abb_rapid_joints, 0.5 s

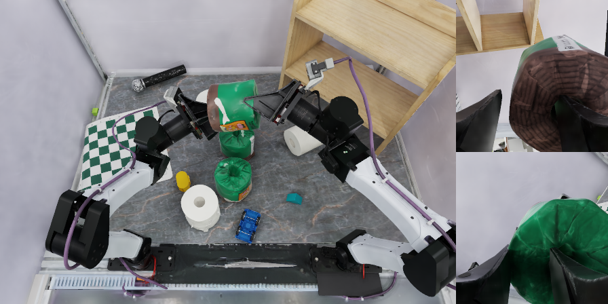R joints 31 67 59 20 -22 60, 279 -21 411, 57 80 18, 55 -20 -81, 37. L joints -20 77 40 51 37 -100, 304 54 325, 51 -84 20, -8 18 98, 55. Camera -161 11 951, 49 3 -87, 1 -100 -3
T_ROB_R: MoveAbsJ [31.3,67.5,59.3,19.6,-22.3,59.8], vmax, fine, tool0;
T_ROB_R: g_MoveTo 37.0;
T_ROB_L: MoveAbsJ [-20.2,77.0,39.7,51.5,37.5,-100.0], vmax, fine, tool0;
T_ROB_L: g_MoveTo 55.4;

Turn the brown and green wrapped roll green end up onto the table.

T_ROB_R: MoveAbsJ [31.5,67.5,59.5,20.4,-22.5,59.4], vmax, fine, tool0;
T_ROB_R: g_MoveTo 0.0;
T_ROB_L: MoveAbsJ [-20.1,76.2,39.8,51.0,39.1,-100.5], vmax, fine, tool0;
T_ROB_L: g_MoveTo 61.4;
